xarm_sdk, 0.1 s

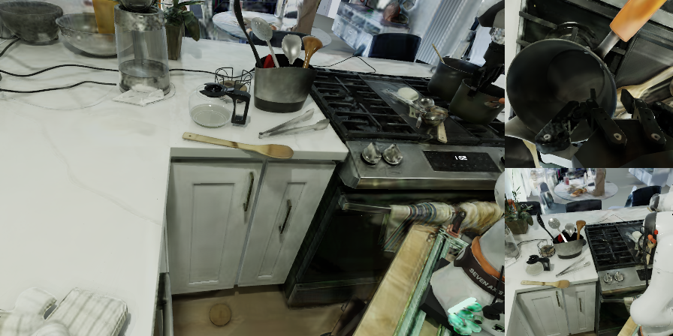R 212 -633 134, -6 -9 -99, 36 93 -11, 45. Camera 215 635 445, 44 -64 -63, -74 -66 15
arm.set_servo_cartesian([212.1, -633.5, 134.0, -173.9, -1.4, 158.7])
arm.set_gripper_position(435)

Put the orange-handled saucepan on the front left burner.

arm.set_servo_cartesian([217.2, -627.6, 126.8, -174.4, -0.2, 158.3])
arm.set_gripper_position(427)
